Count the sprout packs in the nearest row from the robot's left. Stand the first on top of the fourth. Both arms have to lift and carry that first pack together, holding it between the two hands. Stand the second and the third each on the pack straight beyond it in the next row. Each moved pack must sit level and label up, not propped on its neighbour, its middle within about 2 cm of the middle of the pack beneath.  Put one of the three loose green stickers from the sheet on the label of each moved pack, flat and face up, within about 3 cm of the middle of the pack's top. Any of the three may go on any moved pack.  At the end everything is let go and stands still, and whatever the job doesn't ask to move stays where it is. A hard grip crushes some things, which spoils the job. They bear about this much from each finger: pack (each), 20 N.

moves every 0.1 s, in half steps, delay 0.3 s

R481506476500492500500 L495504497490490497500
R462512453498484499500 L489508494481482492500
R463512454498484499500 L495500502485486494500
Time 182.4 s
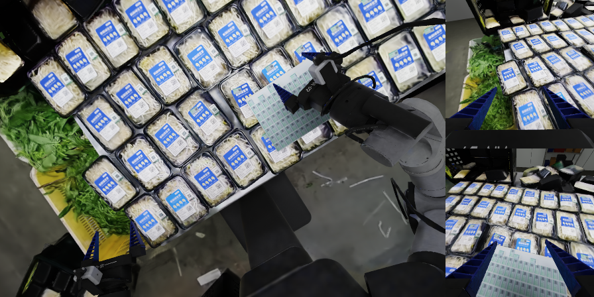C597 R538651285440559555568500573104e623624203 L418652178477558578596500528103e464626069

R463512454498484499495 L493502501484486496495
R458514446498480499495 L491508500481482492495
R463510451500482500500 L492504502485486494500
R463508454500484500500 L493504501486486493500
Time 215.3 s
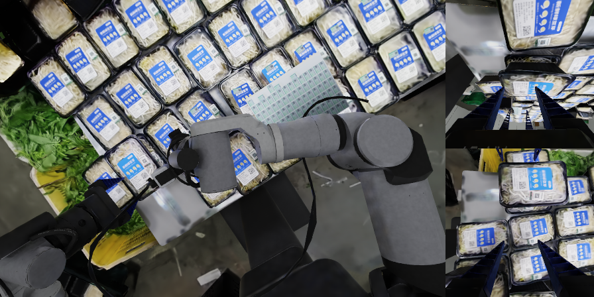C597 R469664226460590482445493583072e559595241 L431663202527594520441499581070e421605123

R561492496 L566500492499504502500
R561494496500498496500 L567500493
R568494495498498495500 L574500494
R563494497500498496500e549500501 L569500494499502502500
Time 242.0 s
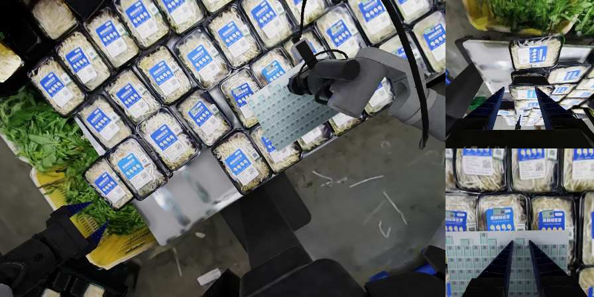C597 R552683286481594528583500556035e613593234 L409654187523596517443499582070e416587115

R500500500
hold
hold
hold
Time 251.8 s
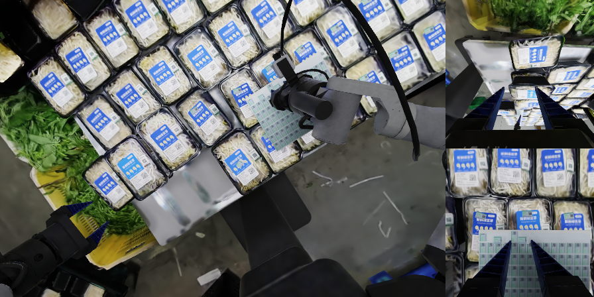C597 R539679278478591534583500556043e610592236 L409654187523596517443499582070e416587115

hold
hold
hold
R500504500502500501491
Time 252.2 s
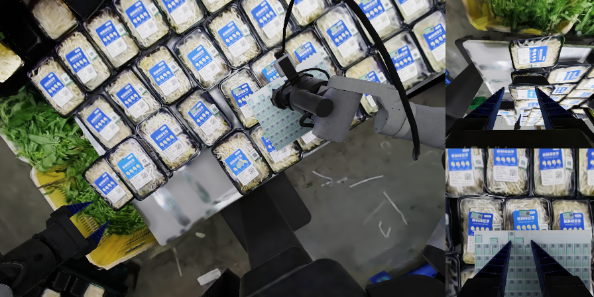C597 R539680279478591534583500556043e610592235 L409654187523596517443499582070e416587115

R502508501502502501491
R502510496500502500495
R501506498
R500506500
R500506500
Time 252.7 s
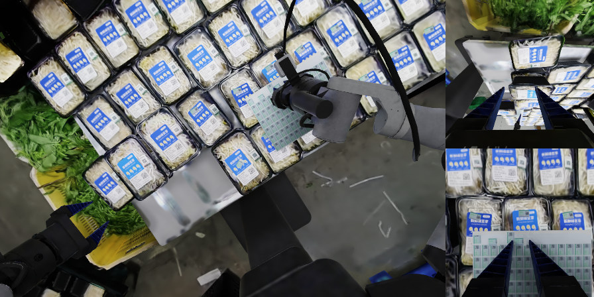C597 R540681279478591535583500555035e611593235 L409654187523596517443499582070e416587115

R500506500
R502504501
R502504501
R500506500
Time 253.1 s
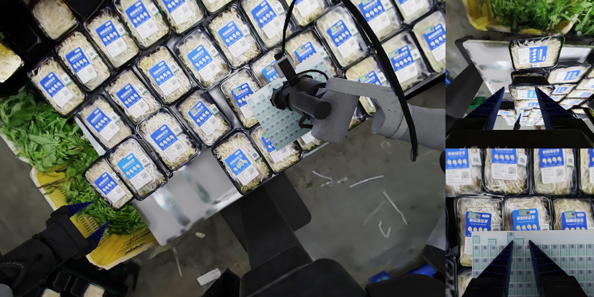C597 R540682279478591535583500555035e610594235 L409654187523596517443499582070e416587115

R500506500
R500506500
R500500500
R500500500
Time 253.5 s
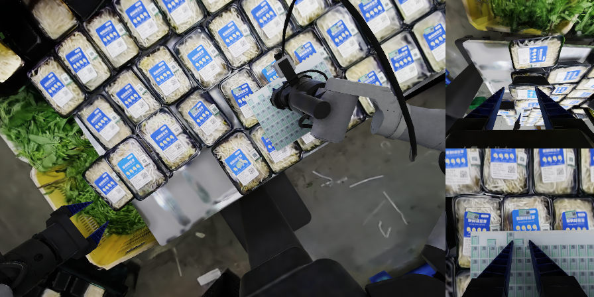C597 R539683279477591535583500555035e610594235 L409654187523596517443499582070e416587115

hold
hold
hold
R500502500
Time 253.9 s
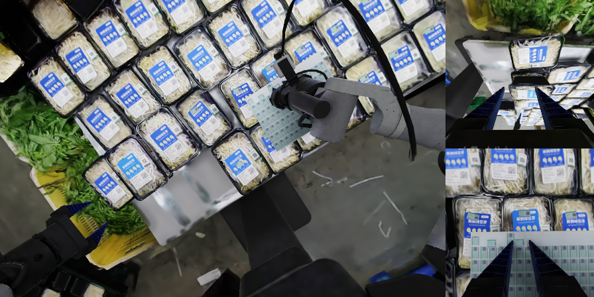C597 R539683279477591535583500555035e610594235 L409654187523596517443499582070e416587115

R500502500500500500482
R501502498500500500482
R501502498500500500490
R501502498500500500493
R501502498500500500493
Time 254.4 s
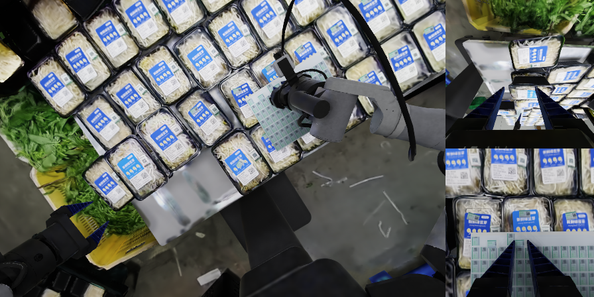C597 R539683279477591535583500555024e610594235 L409654187523596517443499582070e416587115

R501502498500500500493
R501486498
R501468498
R498472504
R494482508
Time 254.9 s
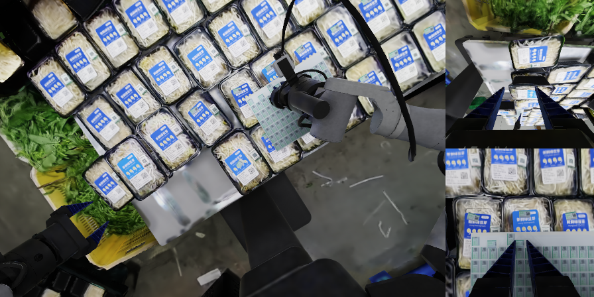C597 R539683279477591535583500555024e610594235 L409654187523596517443499582070e416587115

R498494504
R498494504
R495494504
R495494504
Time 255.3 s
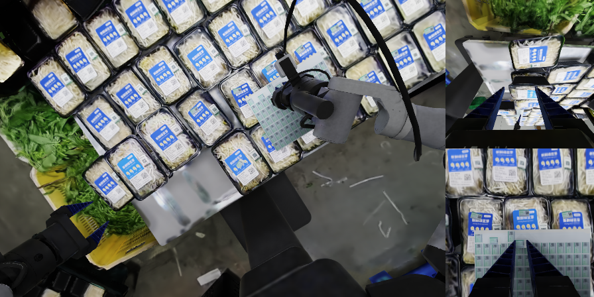C597 R540680279478591534583500555024e611592235 L409654187523596517443499582070e416587115

R497494505
R499496502
hold
hold
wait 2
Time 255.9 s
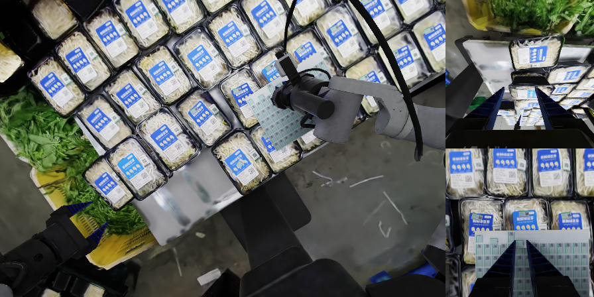C597 R539679279477591535583500555024e610592236 L409654187523596517443499582070e416587115

R474490489500496500490
R449478477500492500490
R443478475501492503504
R448478475502492501500
R443476470500490500490
R446478474500490500490
R448482475500492500504
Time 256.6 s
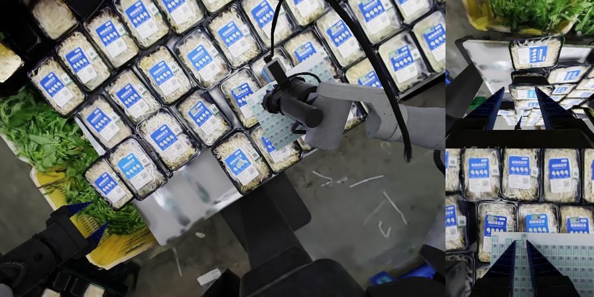C597 R530675275476591534581499559024e605593238 L409654187523596517443499582070e416587115

R442482469500492500500
R446482474499492502490
R448484475500490500490
R442486472500490500504
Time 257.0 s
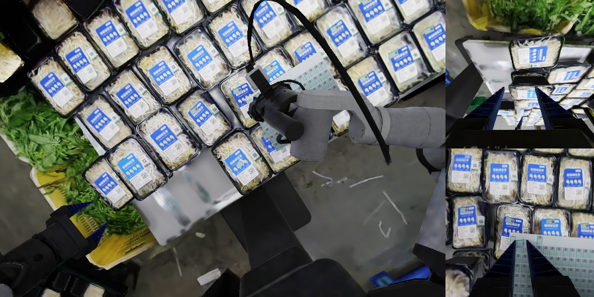C597 R520671270474591533578499563024e599595240 L409654187523596517443499582070e416587115

R446486474502492501500e458520503
R449490477500492500490e456522502
R441490471499492502490
R448490475500492500504
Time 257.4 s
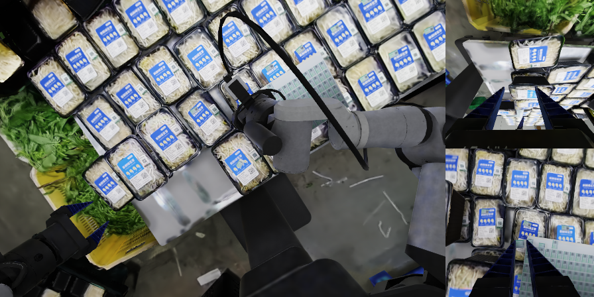C597 R508667264471590531573500568024e590597242 L409654187523596517443499582070e416587115

R448492475500492500500
R441494471500492500490
R446492474500492500490
R447494476500492500504
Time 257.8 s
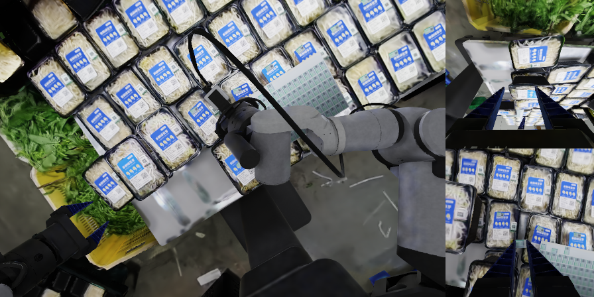C597 R497665259469590530569500572024e580599242 L409654187523596517443499582070e416587115

R442496474500490500500
R448496475500490500490
R448496475502490501490
R441498471502490501504
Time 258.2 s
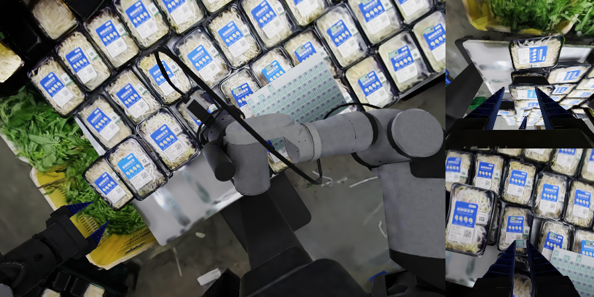C597 R484663252467590527564500577024e569600241 L409654187523596517443499582070e416587115

R446500474500490500500
R447500476500490500490
R440502473500488500490e446510478
R446502474500490500504e453510477
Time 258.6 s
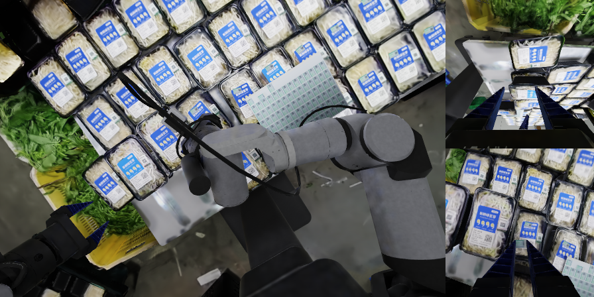C597 R473662247464590526558500581024e558600239 L409654187523596517443499582070e416587115

R458504480500494500500
R461506484500496500490
R464508483500496500490
R478504491500498500504
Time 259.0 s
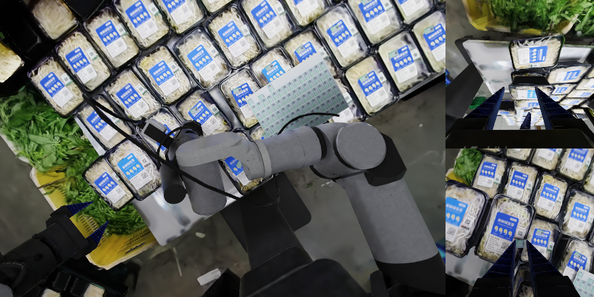C597 R462662242463590523552500585024e549601235 L409654187523596517443499582070e416587115

R484506492
R484508492500498500490
R484510492
R487508495500500500504
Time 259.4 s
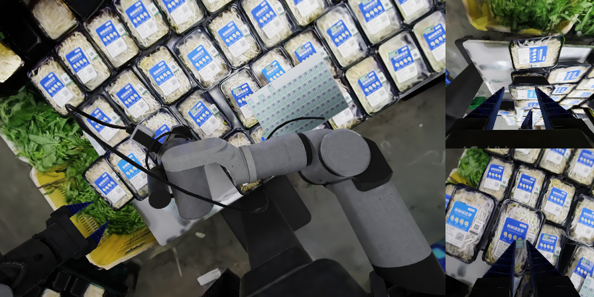C597 R457663240462590522551500586024e544601232 L409654187523596517443499582070e416587115

R488508493
R491504495500500500490
R495508497
R494510499500500500504
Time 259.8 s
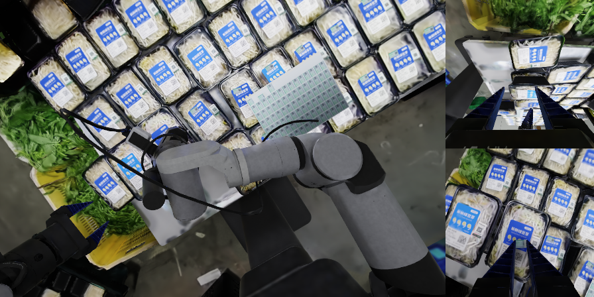C597 R454665238462590522551500586024e542601231 L409654187523596517443499582070e416587115

R495512497
R497508496501500498520
R501504498501500498520
R500502500500500500513
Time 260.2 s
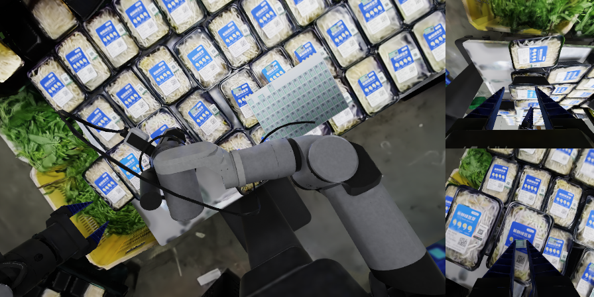C597 R453666238462590522551500586024e541602230 L409654187523596517443499582070e416587115

hold
hold
hold
hold
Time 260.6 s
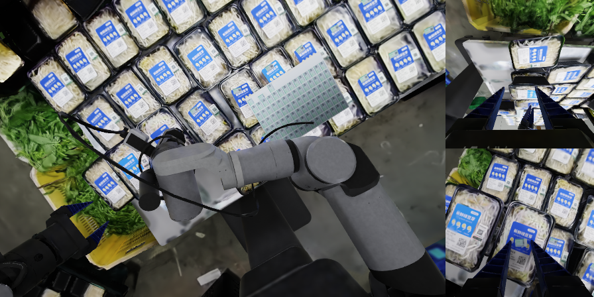C597 R453666238462590522551500586043e541602230 L409654187523596517443499582070e416587115

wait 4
R522486509502502501500
R544472519504506502500
R557480525504510502500
R560492523504510502500
R553500519502508501500
R553500519502508501500
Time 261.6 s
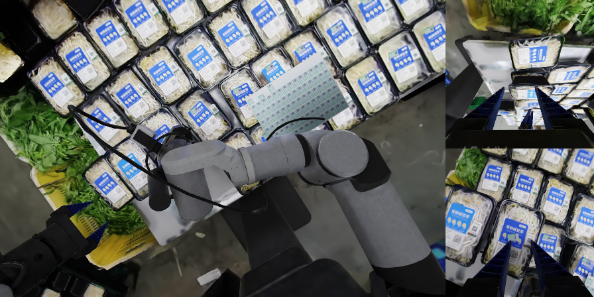C597 R459664241462589525554499584043e546602233 L409654187523596517443499582070e416587115

R560498523504510502500
R552500521504508502500
R551500518504508502500
R559500525504510502500
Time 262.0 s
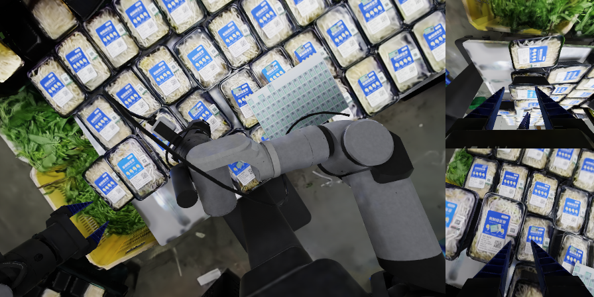C597 R472663247464588531561497579043e558603238 L409654187523596517443499582070e416587115

R552502521503508499500
R551504518503508499500e546514499
R560506523504510502500e556516498
R553510519502510501500
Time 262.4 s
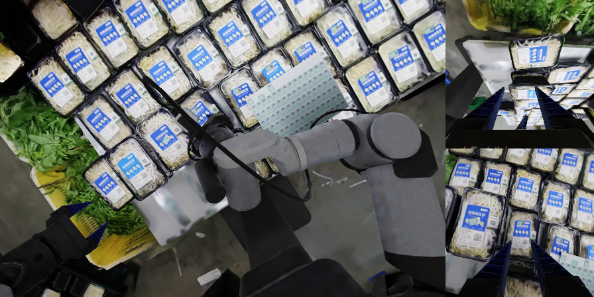C597 R482663251465587535565496576043e567603240 L409654187523596517443499582070e416587115

R551510520502510501500
R556512523504510502500
R551514520504508502500
R548516516504508502500
